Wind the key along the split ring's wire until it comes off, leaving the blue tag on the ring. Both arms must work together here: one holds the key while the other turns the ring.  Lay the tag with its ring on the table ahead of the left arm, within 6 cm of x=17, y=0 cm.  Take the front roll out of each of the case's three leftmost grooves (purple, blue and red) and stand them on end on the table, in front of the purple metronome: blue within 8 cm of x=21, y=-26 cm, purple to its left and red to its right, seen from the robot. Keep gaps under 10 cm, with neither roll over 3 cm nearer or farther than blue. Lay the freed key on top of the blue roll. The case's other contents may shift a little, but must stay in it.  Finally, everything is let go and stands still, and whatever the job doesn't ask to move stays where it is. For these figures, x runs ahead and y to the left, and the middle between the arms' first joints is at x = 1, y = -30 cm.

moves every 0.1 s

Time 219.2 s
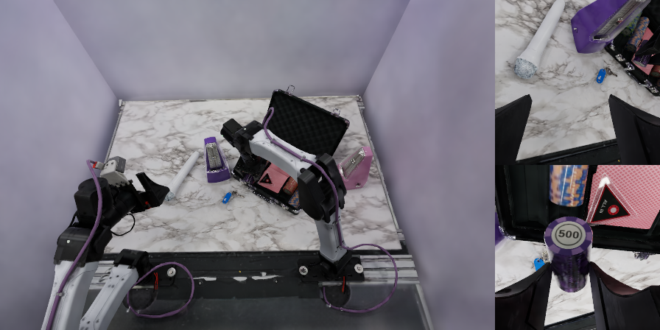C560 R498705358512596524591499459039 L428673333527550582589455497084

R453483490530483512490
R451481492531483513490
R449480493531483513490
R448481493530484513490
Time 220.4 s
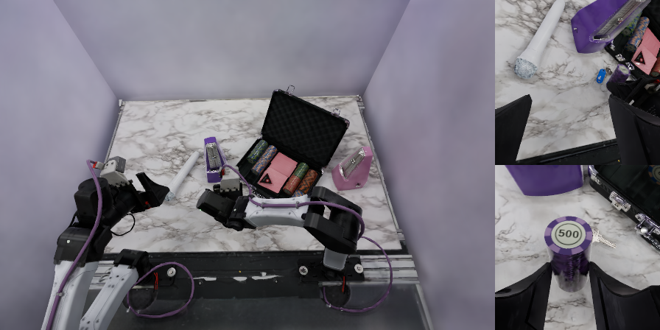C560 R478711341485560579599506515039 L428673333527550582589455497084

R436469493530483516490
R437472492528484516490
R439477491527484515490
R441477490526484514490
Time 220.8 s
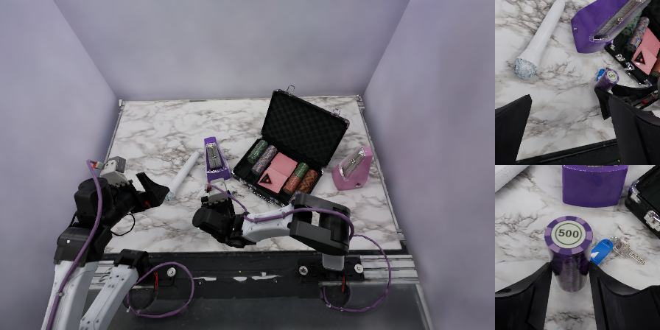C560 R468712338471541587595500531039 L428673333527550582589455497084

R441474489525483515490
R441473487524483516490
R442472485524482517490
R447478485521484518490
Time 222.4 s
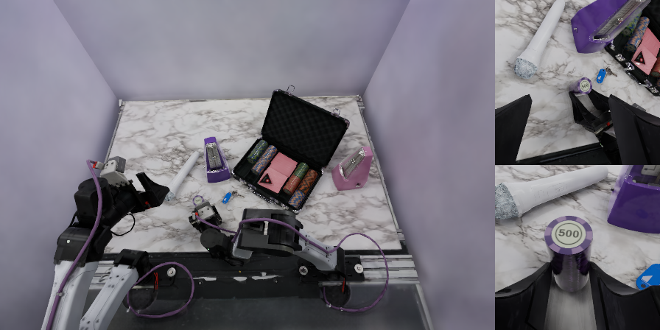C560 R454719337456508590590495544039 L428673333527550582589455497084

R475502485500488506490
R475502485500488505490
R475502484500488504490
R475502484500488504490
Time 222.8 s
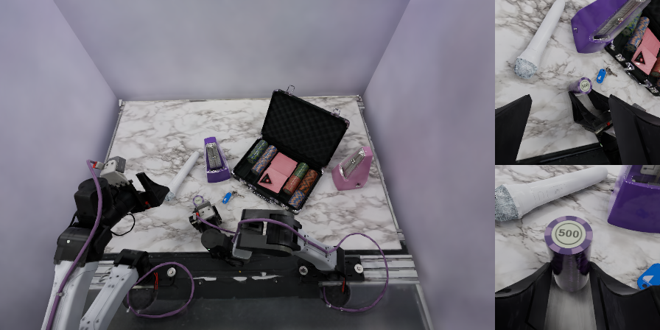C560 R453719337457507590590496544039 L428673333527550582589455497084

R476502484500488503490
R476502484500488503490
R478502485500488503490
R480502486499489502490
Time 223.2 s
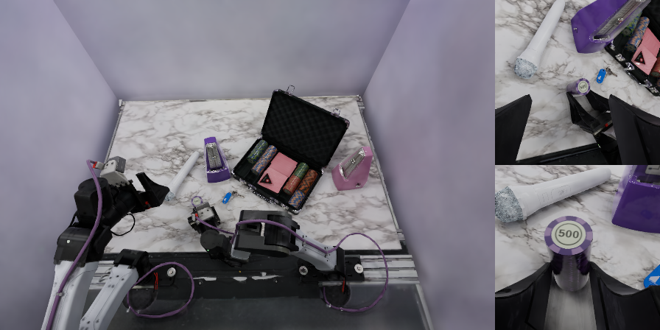C560 R452719336456505590590497544039 L428673333527550582589455497084

R483501487499489502490
R484501488499490501490
R487501490499491501490
R491501494500494500490
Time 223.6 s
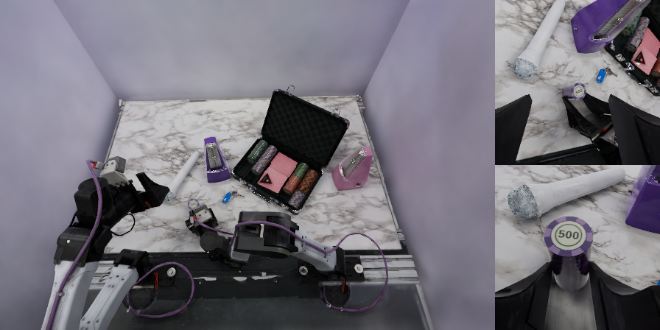C560 R449719333450505586586498551039 L428673333527550582589455497084

R495501497500497500490
R498501499
hold
hold
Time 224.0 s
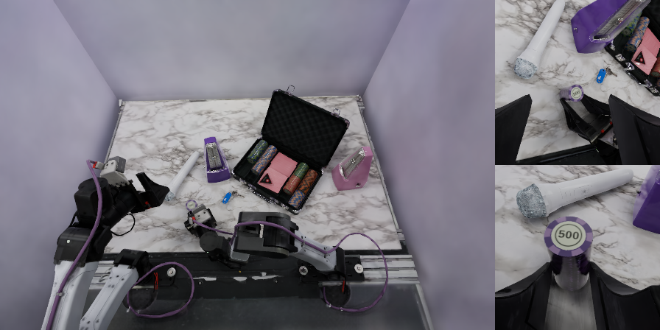C560 R447719333447505585585499553039 L428673333527550582589455497084

R502501501
R502501501
R502501501
R502501501
R502501501
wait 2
R502501501
R501501501
hold
R501500500500500500514
R500499500500500500512
R506491489499500499511
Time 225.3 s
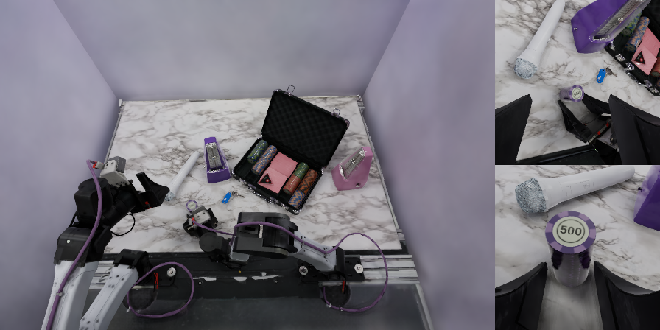C560 R447721332447507584584496553051 L428673333527550582589455497084

R512479480498500501500
R514464479495501501500
R515454484492502500500
R510447496490505501500
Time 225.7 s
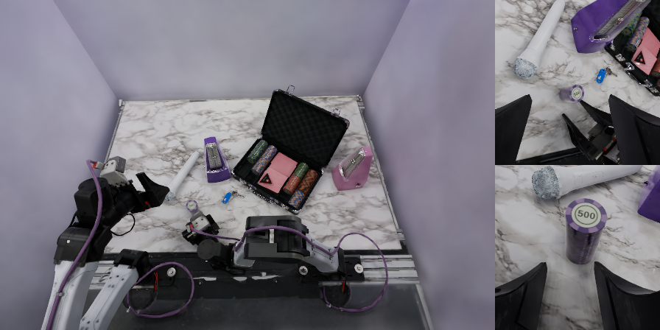C560 R449716324444514582582494557051 L428673333527550582589455497084

R511449503489506500500
R514462508488507498500
R515469511486508497500
R519472517484511498500
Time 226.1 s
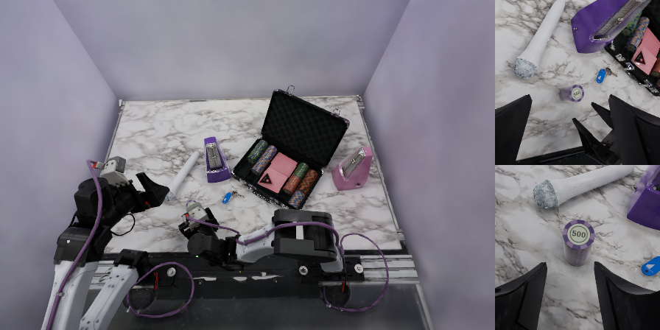C560 R451706323448526581583496555051 L428673333527550582589455497084

R522472521482513500500
R527474527480516502500
R531478529478517502500
R534482530477518503500
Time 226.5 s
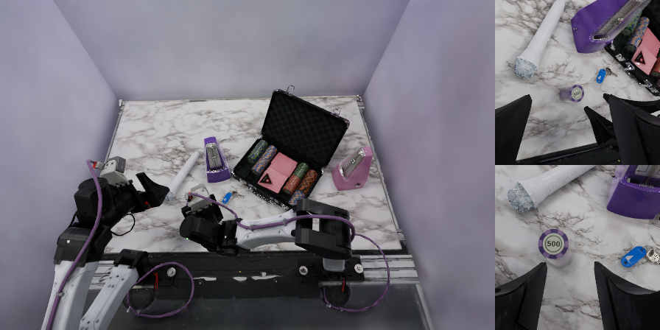C560 R457702330459543581590502544051 L428673333527550582589455497084

R536484530476519504500
R537485529477520505500
R537485529478520506500
R536485528478520506500
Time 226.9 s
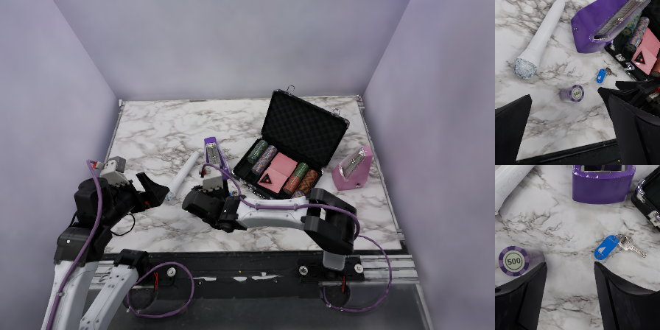C560 R467703339475562575596508526051 L428673333527550582589455497084

R535484529479520507500
R534483529479520507500
R533485528480520506500
R533488527479520505500
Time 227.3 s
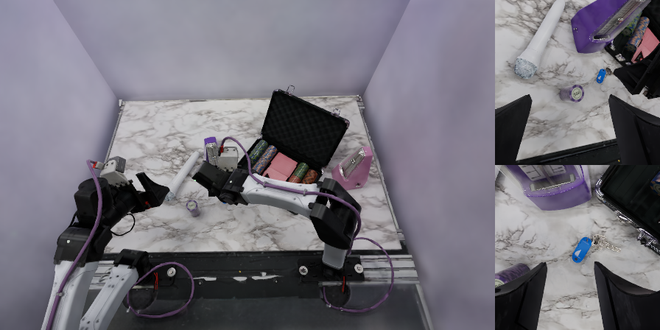C560 R477700348487576564599514504051 L428673333527550582589455497084

R533493527479519504500
R534498526478519503500
R534499525478519503500
R533498525478519503500
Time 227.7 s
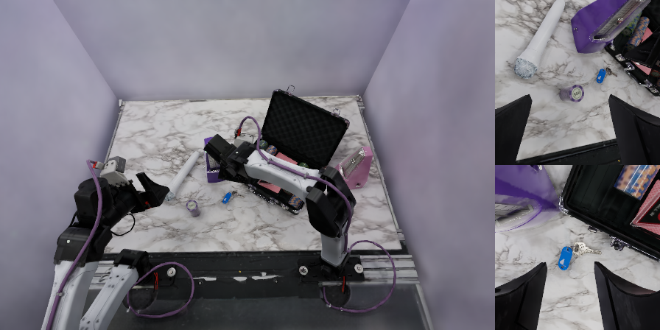C560 R486700357497588547598513483051 L428673333527550582589455497084

R533497525479518503500
R534498524479518503500
R535500524478518503500
R534502523478518503500
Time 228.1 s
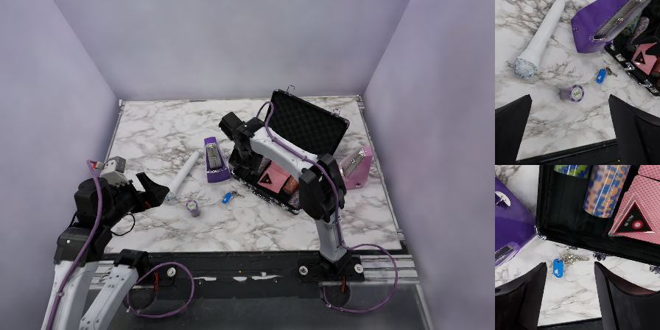C560 R495702366503596527593508463051 L428673333527550582589455497084

R532503522479516503500
R525502513484512502500
R521502509486510503500
R518501507488509503500
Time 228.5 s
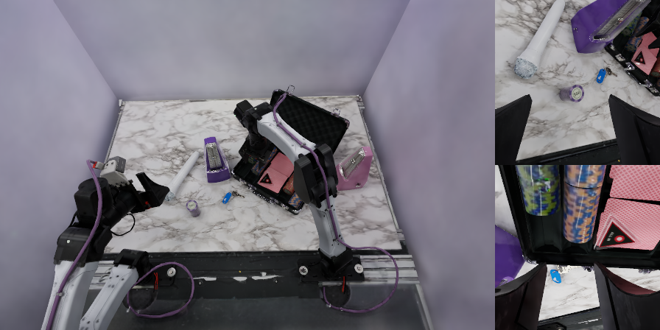C560 R502705372504600509587500451051 L428673333527550582589455497084

R515500509490508504500
R513500509493507503500
R514501508494506502500
R511499507496504502500
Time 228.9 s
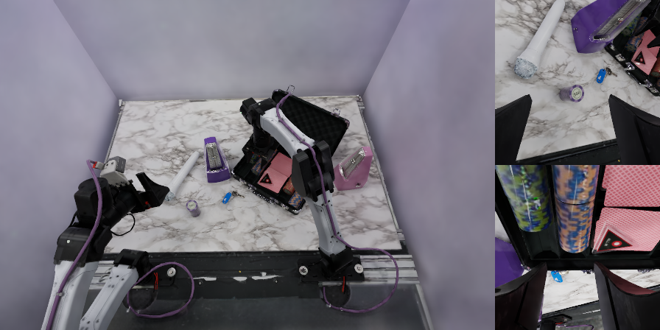C560 R504708374503600499585498447051 L428673333527550582589455497084

R509499508498504502500
R509501508498503502500
R508500508499503502500
R508500509499502503500
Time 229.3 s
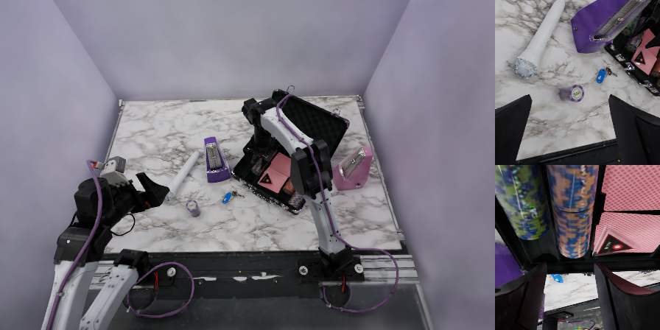C560 R505710374502600495584496446051 L428673333527550582589455497084

R508500509500502503500
R508498509
R507496508
R505495507
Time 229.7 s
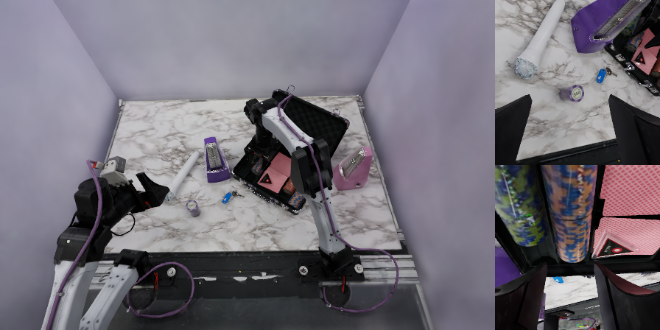C560 R505711375500600493583496445051 L428673333527550582589455497084

R505495507
R506495507
R506495508
R506495507
R504495505
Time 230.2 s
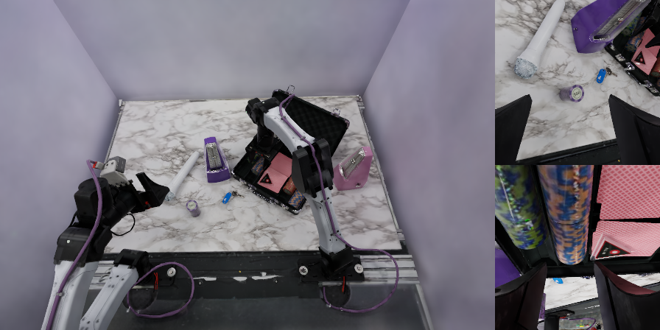C560 R507711375500600493583496444051 L428673333527550582589455497084

R502495503
R499495502
R499495501
R499495501
R499495502
R499496502
R499496502
R499496502
R500496502
R500496501
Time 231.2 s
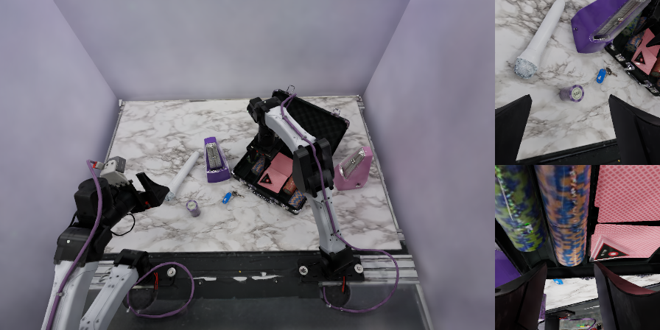C560 R507711376500600494583497444051 L428673333527550582589455497084

R500496501
R500497501
hold
hold
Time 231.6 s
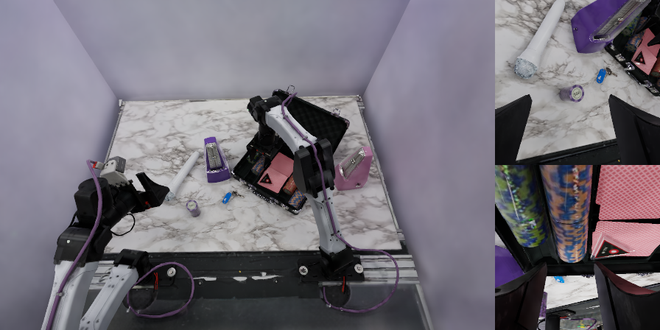C560 R507709376499600495583498444051 L428673333527550582589455497084

R500502499
R500502499
R500502499
R501508501499500499491
R501513501499500499491
R501518502499500499493
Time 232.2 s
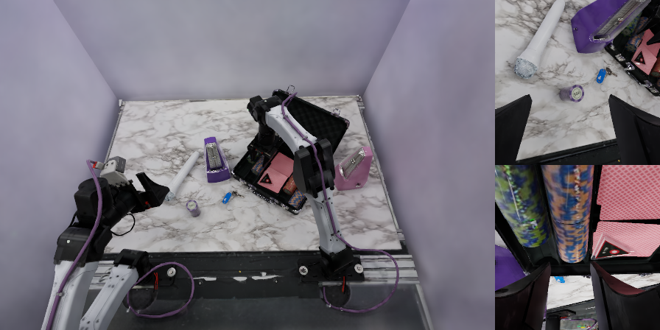C560 R507709377498600496583499444043 L428673333527550582589455497084

R501522501
R501522498
R502522496497499498500
R502522496497499498500
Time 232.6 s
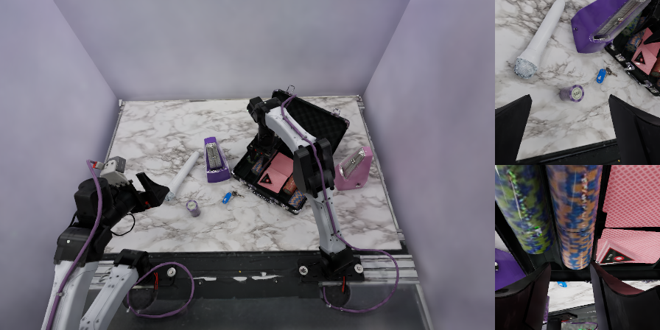C560 R506712378498600497583500444042 L428673333527550582589455497084

R503523496497500498500
R503523496497500498500
R503523496497500498500
R502520496497500498500
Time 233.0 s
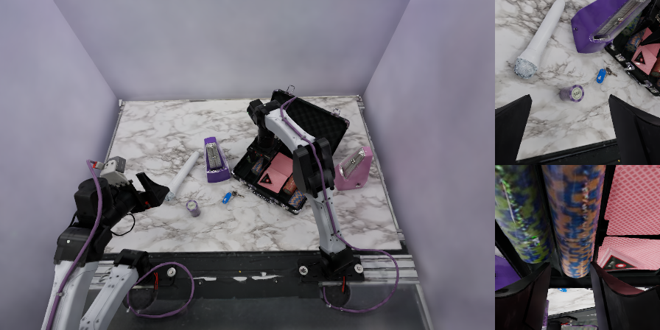C560 R506715378498600497583500444042 L428673333527550582589455497084

R503519496497499498500
R503517495497499498500
R504517495497500498500
R503516495497500498500
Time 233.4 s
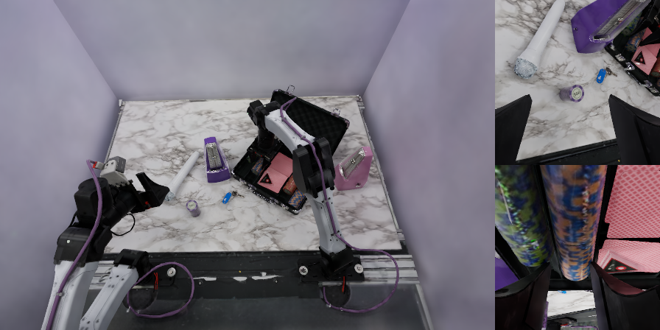C560 R507715377498600497583500444042 L428673333527550582589455497084

R503515496497500498500
R502513497
R502513497
R502513497
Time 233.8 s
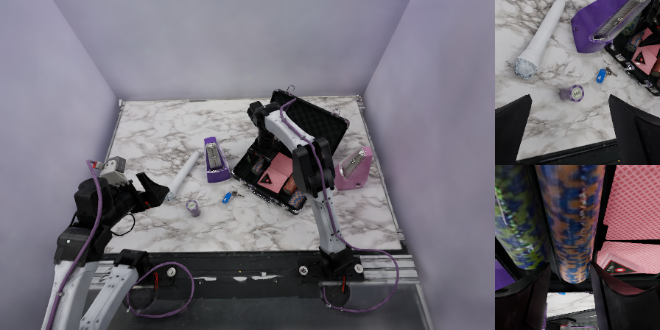C560 R507716377498600496583499444042 L428673333527550582589455497084

R502511498
R501509498
R501507499
R501507499
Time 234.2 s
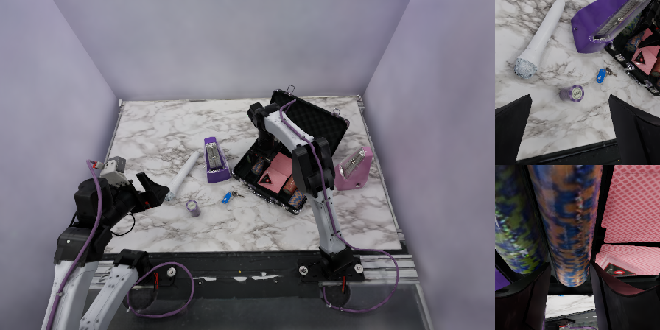C560 R507718377499600495583498444042 L428673333527550582589455497084

R501506500
R500503500
hold
hold
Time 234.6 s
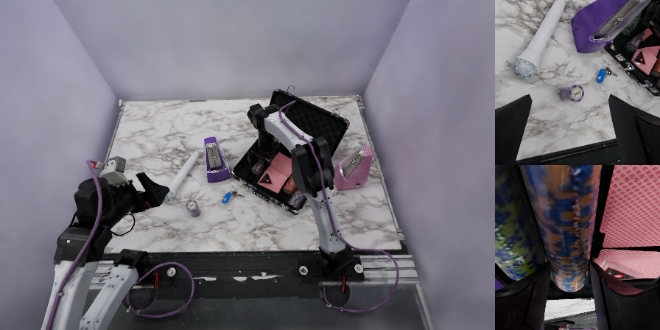C560 R507719376500600495583497444042 L428673333527550582589455497084

R499500501500500501478
R499500501500500501478
R499500500500500500482
R499500499500500500482
R499500499500500500482
R500480500501500499490
R500460500503500498490
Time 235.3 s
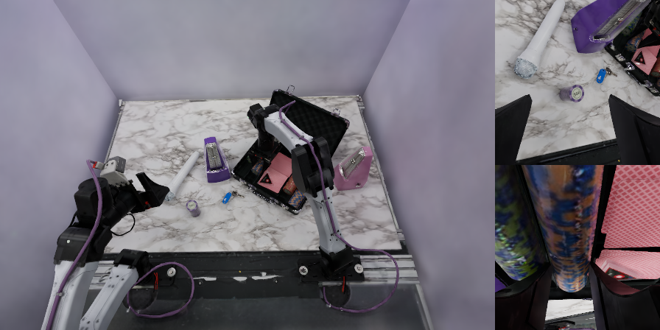C560 R507719377500600495583497444039 L428673333527550582589455497084

R497445497508499497490
R493431494513497497490
R487438485519493496490
R482440480525490498490
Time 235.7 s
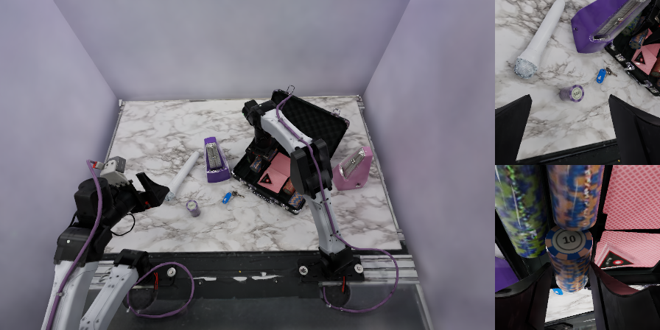C560 R505712376505600502585497448039 L428673333527550582589455497084

R477448476529488500490
R475458478531487501490
R472469487533488502490
R471476493535488503490
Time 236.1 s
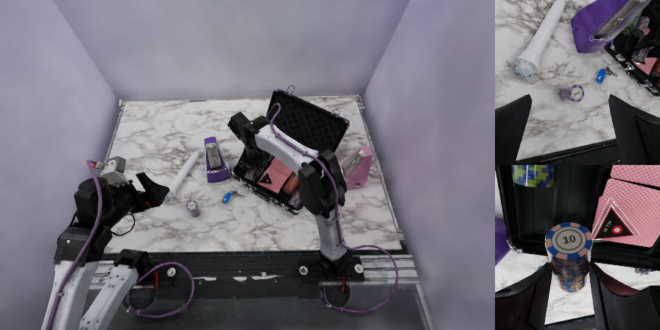C560 R500707364506597522592503461039 L428673333527550582589455497084

R471477495536488503490
R470473496537488504490
R468468498538487505490
R466466500538487506490
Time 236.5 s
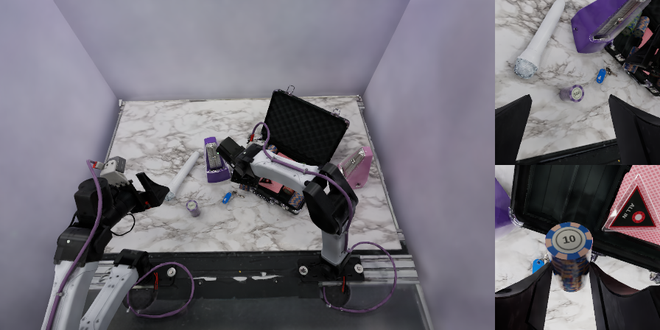C560 R494710355503589545597508477039 L428673333527550582589455497084

R467466500538487506490
R467466500538488507490
R467465499538488507490
R465463498538488508490
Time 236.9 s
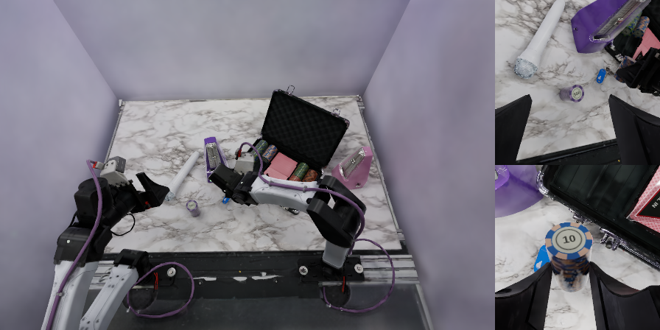C560 R487713348495576564600510497039 L428673333527550582589455497084

R464460499539488509490
R463458498539489510490
R464457498538489510490
R463455497538490511490
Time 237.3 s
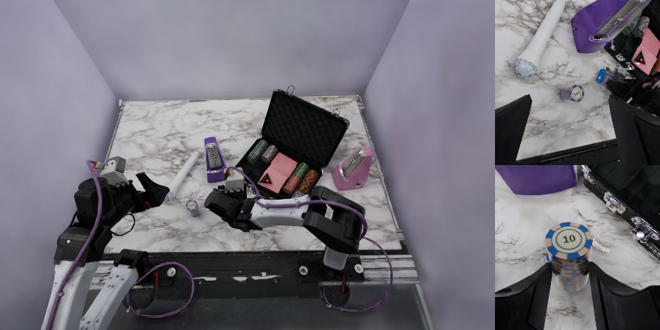C560 R481715342482559579598506518039 L428673333527550582589455497084

R464454497536491512490
R465455496535492512490
R467460496532493512490
R470464494530493511490
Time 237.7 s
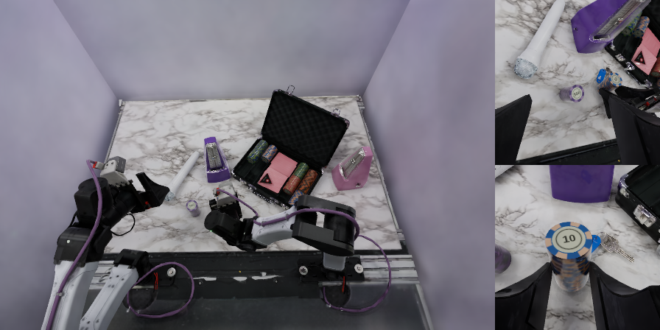C560 R473714338468537587594500534039 L428673333527550582589455497084

R472466493528494512490
R473465492526494513490
R475469493523495514490
R478473493521495515490
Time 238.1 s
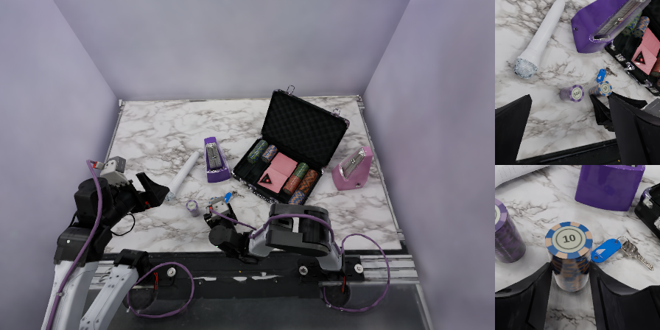C560 R468717334459521589590492543039 L428673333527550582589455497084

R483478497516498515490
R488482498511499514490
R491485498506499511490
R493488497504499509490
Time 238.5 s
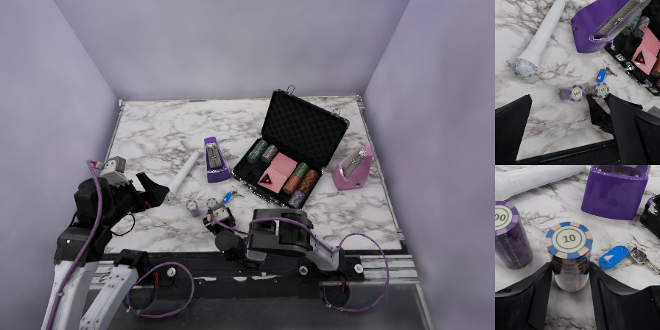C560 R466718334458509590590494543039 L428673333527550582589455497084

R493492497503499507490
R493494497502499506490
R493496496502499505490
R493499496501498503490
